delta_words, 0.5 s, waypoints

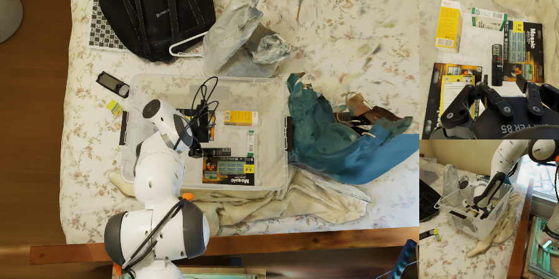R -21 1337 301, 45 88 -13, 3 -16 -99, 62. Camera 1423, 0 97 24, 100 0 0

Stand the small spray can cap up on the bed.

R right 8 up 5 near 1 tipaway 1 tipright 2 close 1
